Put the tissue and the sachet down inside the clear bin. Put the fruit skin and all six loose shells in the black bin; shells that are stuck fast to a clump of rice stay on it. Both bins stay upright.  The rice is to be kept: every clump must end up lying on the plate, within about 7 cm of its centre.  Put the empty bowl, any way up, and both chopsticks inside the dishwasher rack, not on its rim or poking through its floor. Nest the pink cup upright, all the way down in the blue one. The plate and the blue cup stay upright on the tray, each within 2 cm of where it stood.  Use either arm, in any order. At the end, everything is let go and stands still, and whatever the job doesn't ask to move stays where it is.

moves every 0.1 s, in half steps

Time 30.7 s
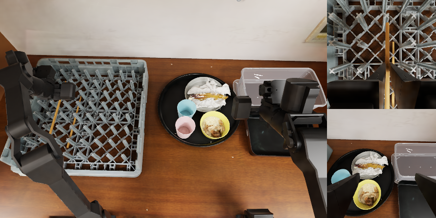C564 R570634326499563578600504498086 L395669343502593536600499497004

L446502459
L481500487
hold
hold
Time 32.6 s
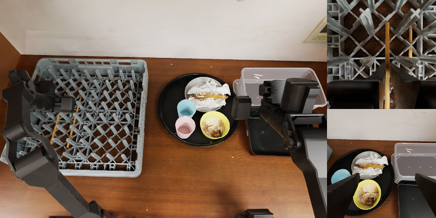C564 R570634326499563578600504498086 L391684339501593536600500497004

hold
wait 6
L500500498498500500514
L500500500500500500509
L502500500500500500507
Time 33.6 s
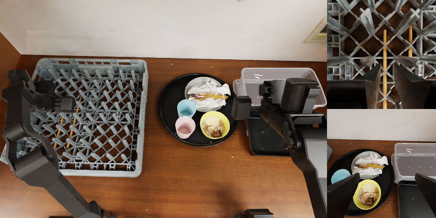C564 R570634326499563578600504498086 L391684339501593536600500498013

L500500500500500500495
L500498502500500500505
hold
hold
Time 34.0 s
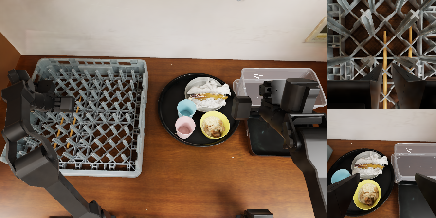C564 R570634326499563578600504498086 L390684339501593536600500498013

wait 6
L500474498
L502450498
L502438500
L502436500
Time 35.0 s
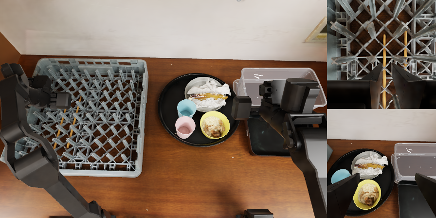C564 R570634326499563578600504498086 L390674339501593536600500498013

L502422500504500502500
L500408498506500504500
L500398500508500506500
L502396500510500505500
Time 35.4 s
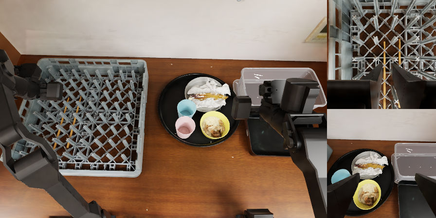C564 R570634326499563578600504498086 L390656340499592540600503498013

L502438498506500502500
L502482500
L500504502
L502504502
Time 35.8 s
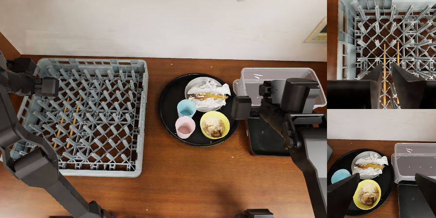C564 R570634326499563578600504498086 L390652340498591541600503498013

hold
hold
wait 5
R497506510496494494460
R491508520493486488460
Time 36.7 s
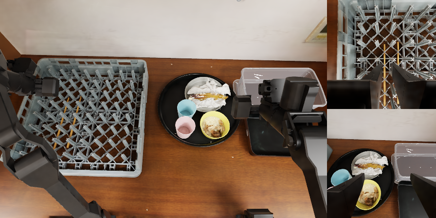C564 R569635327499564577600502500060 L390652340498591541600503498013

R491512520491484486460
R493510518491486488480
R493510518493488488500
R493510516493490488500
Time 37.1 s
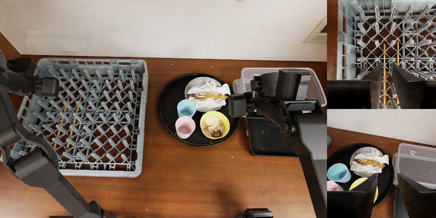C564 R568637331496568573599494511030 L390651340498591541600503498013

R493508514493490490500
R495508514494492492500
R497506512496490492500
R497508510496492492500
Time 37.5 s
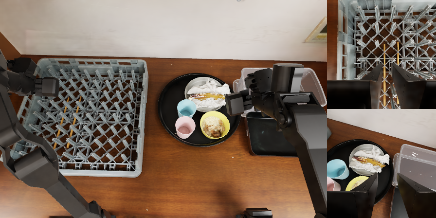C564 R567639333496571570598489518029 L390651340498591541600503498013

R495506510496492494500
R497506510496494494500
R496504508496494494500
R498504506498496496500
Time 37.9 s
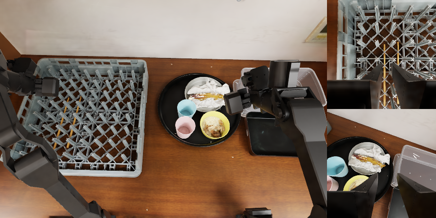C564 R566640335495573568597486522029 L390651340498591541600503498013

R496504506498496496500
R496506508498494496500
R498506508496494494500
R496502508498494494500
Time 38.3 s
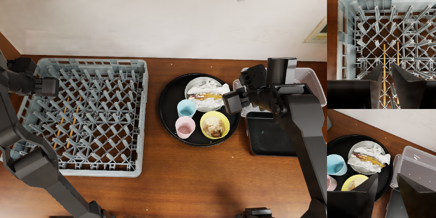C564 R565641336495574567595483526029 L390651340498591541600503498013

R498504506496496494500
R496504508498494496500
R498506508498494496500
R496506508496496496500
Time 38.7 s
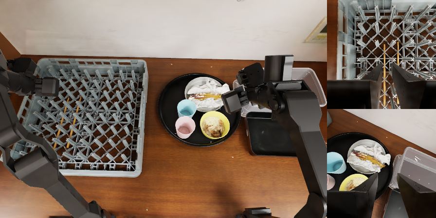C564 R565642338495576565594481530029 L390651340498591541600503498013

R496504506496496496500
hold
hold
hold
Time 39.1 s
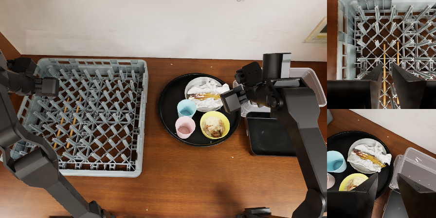C564 R564642338494577564593480532029 L390651340498591541600503498013

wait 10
R498502504500498498500
R495510512496492492500
R489518525491480484500
R482530535485470479500
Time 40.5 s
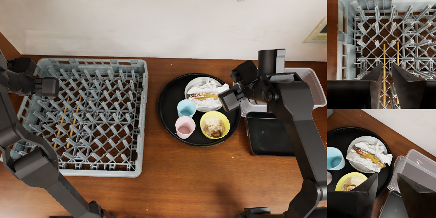C564 R563645342494580560588476541029 L390651340498591541600503498013

R476542543481460473500
R470556550478454471500
R468564550478448469500
R464574548476444471500
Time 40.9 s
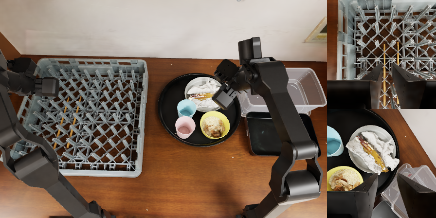C564 R557657350492589545564470571029 L390651340498591541600503498013

R462580544476444471500
R462582538477444475500
R468580532477446477500
R471574524481450481500
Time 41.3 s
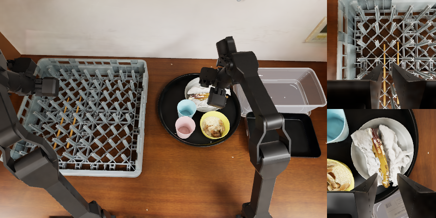C564 R551674356493596526526477594029 L390651340498591541600503498013

R475564517483458485500
R481548511488468491500
R488528505494482496500
R496510502498492498500
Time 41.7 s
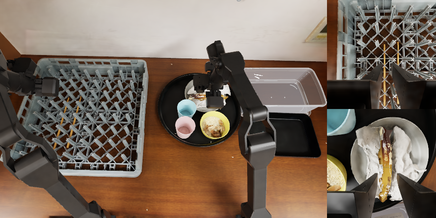C564 R548683358494598517506483598029 L390651340498591541600503498013

hold
hold
hold
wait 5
R500528504496504500500
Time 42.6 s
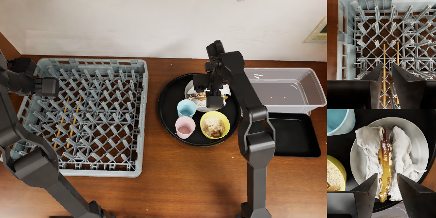C564 R548683358494598517506483598029 L390651340498591541600503498013

R502580508488508499500
R502598506486508499500
R502558502490504501500
R498514500
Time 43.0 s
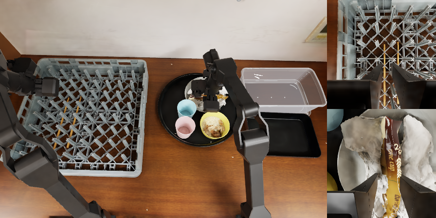C564 R548696359495599511510490599029 L390651340498591541600503498013

hold
hold
hold
hold
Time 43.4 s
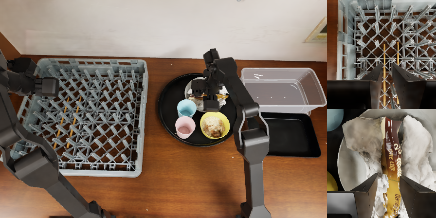C564 R548696359495599510511490599029 L390651340498591541600503498013

hold
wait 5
R500500500500500500478
R500500500502500500478
R500500500500500500492
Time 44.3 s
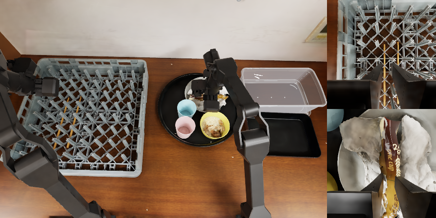C564 R548696359495599511511490599012 L390651340498591541600503498013

hold
hold
hold
R500464500508500500490
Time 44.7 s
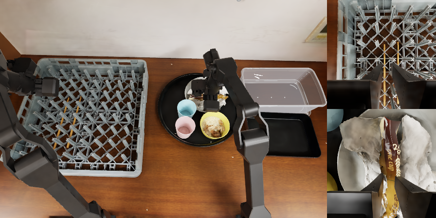C564 R548695359495599511511490599012 L390651340498591541600503498013

R502426500516500503490
R500404500520500503504
R500404500520500503500
R500406500520500503500
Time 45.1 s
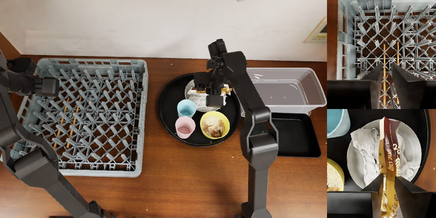C564 R548678359493597524511477597012 L390651340498591541600503498013

R498404500520500505500
R500442500512500503500
R502480500
hold
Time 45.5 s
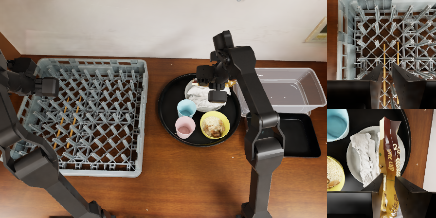C564 R548668360491595531511470595012 L390651340498591541600503498013

hold
hold
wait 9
R522500507500510502500
R587492520504536508500
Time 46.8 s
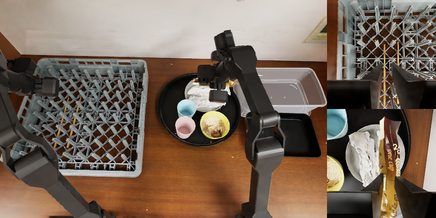C564 R551668361492595531516470594012 L390651340498591541600503498013

R666486530509566514500
R718480525513586517500
R729478506515590517500
R702478490515578515500
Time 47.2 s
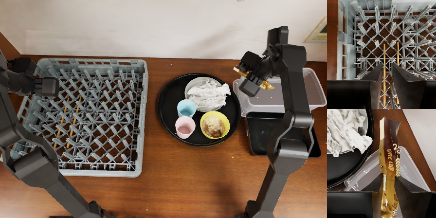C564 R592665365504591541567468567012 L390651340498591541600503498013

R631486485511550511500
R554494491504520506500
R508500500
hold
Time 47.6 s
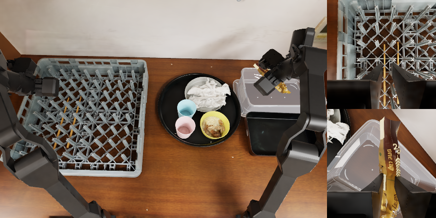C564 R603663364507590543577468555012 L390651340498591541600503498013

hold
hold
hold
R500532502494498508500
R498600506483492529500
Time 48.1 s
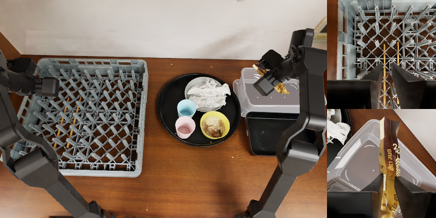C564 R603667364503591541578473556012 L390651340498591541600503498013

R496652504476488545500
R496632500480492541500
R498560498491496520500
R498508500
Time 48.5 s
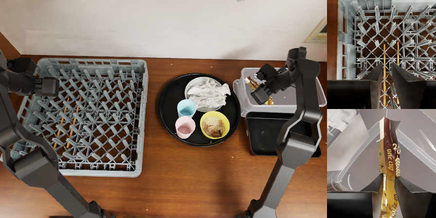C564 R603688363481593530579497561012 L390651340498591541600503498013

R498496502
hold
hold
hold
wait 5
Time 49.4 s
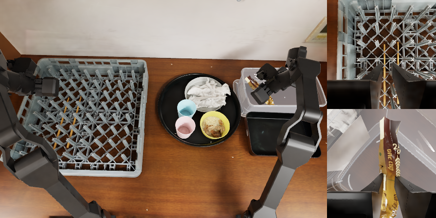C564 R603687364481593530579497561012 L390651340498591541600503498013

R500500500500500500525
R498500500500500500525
R500502500500500500515
hold
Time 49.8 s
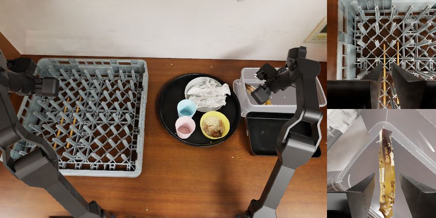C564 R603687364481593530579496561036 L390651340498591541600503498013

hold
hold
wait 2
R500454500510500497500
R500410500520500495500
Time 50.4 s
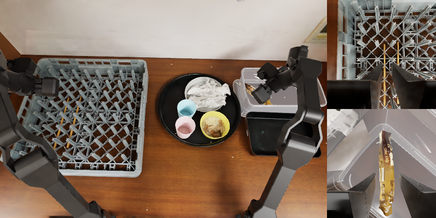C564 R603682364482592534579493561035 L390651340498591541600503498013

R500382500526500493509
R500378500528500493509
R498428498516500495500
R500476498506500500500
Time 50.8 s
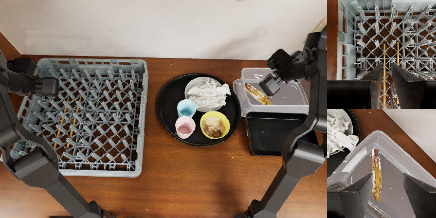C564 R603663364485587547578481559045 L390651340498591541600503498013

hold
R502504500
hold
hold
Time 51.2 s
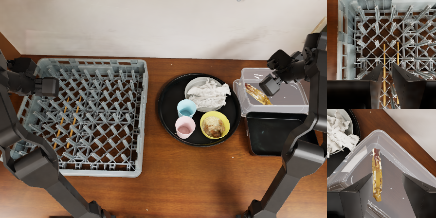C564 R603664364485587547579482559045 L390651340498591541600503498013

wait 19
R476510501496494496500
R418536500483472487500
R347568492469446476500
R306580474462426466500
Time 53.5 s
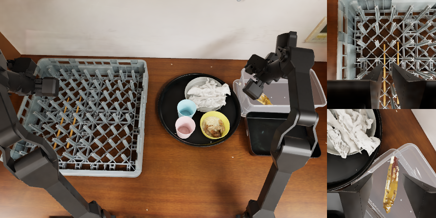C564 R582672362485594531559483579045 L390651340498591541600503498013

R307578454462420462500
R339562446466428466500
R400538459479452475500
R463514482491480488500
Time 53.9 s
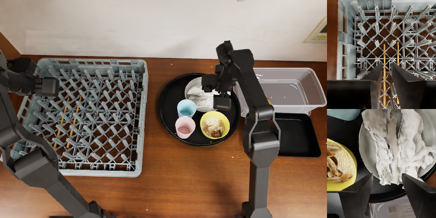C564 R555682353496600508516493598045 L390651340498591541600503498013

R496502498
hold
hold
hold
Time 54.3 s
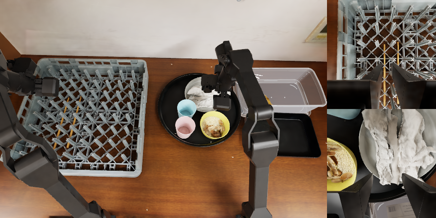C564 R556682353497600507516493598045 L390651340498591541600503498013

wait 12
R500528500496500500500
R502584500486496499500
R502598496482496499500
R502558496490498499500
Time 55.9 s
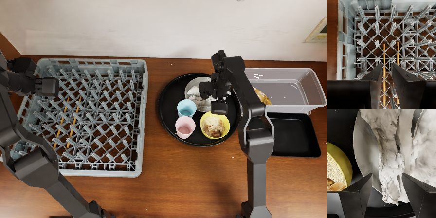C564 R556696352497600498514502599045 L390651340498591541600503498013

R500510500
R500496502
hold
hold
hold
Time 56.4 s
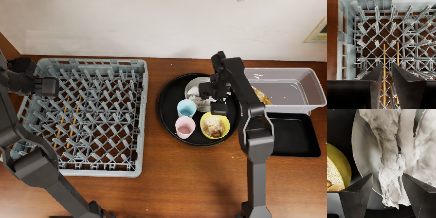C564 R556697352497600499514502599045 L390651340498591541600503498013

R500498500500500500465
R502498500500500500465
R502500500500500500480
R500500500500500500490
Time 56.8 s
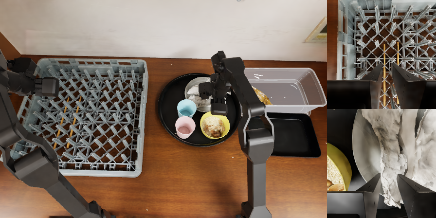C564 R556696352497600499514501599020 L390651340498591541600503498013

R500500500500500500491
R500500500500500500491
hold
R500456500508500502490
R500412500518500503490
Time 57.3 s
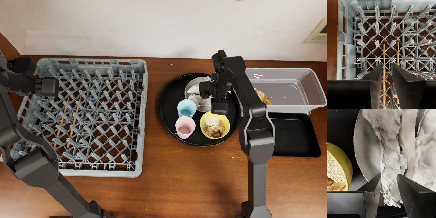C564 R556691352497600502514498599020 L390651340498591541600503498013

R500388500522500503490
R502388498522500503490
R498436498512500501490
R500478498
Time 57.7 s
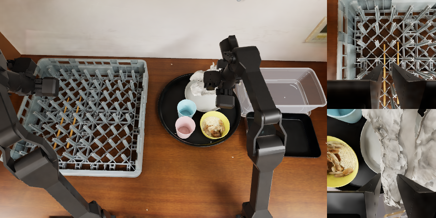C564 R556674353495599515514486598019 L390651340498591541600503498013

hold
hold
hold
hold
R516500505502500498490
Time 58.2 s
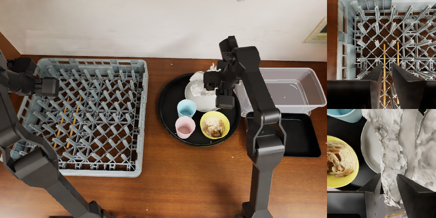C564 R556674353495599514514487598019 L390651340498591541600503498013

R565492515506498494490
R621482522511496489490
R673476519515494483490
R701470510515494477490
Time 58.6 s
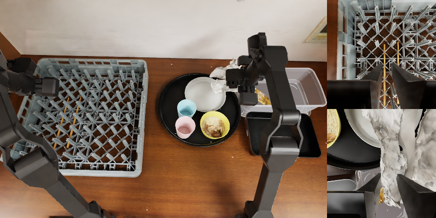C564 R577672356500598521511479597019 L390651340498591541600503498013

R708468491511496473490
R693470476507496474490
R657474470505498478490
R597482477503498486490
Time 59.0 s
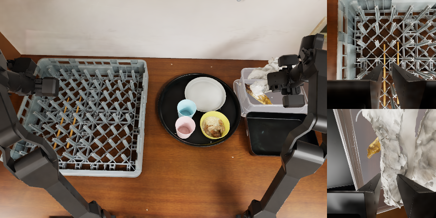C564 R617666353516595527503472596019 L390651340498591541600503498013

R536492492
R506496500
R498498500
hold
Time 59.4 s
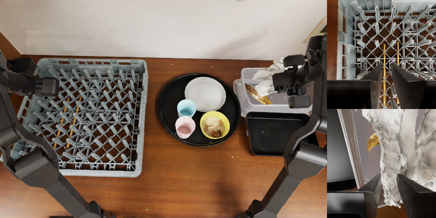C564 R620666352517595528503471596019 L390651340498591541600503498013

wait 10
R500512502496502496490
R502540502485508489490
R502574500473512479490
R504588498467514474490
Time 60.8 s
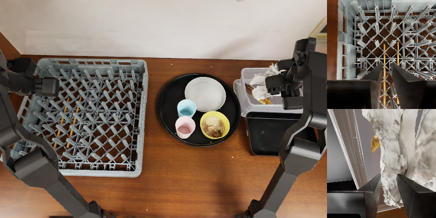C564 R620675352527595515505483598019 L390651340498591541600503498013

R504576496469510472490
R500550498479506479490
R500522498491502490490
R502506498
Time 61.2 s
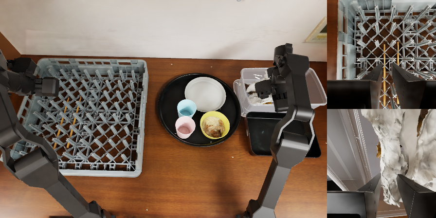C564 R620683352539592504507493600019 L390651340498591541600503498013

R500506498
R498504498
R500504498
R500504498
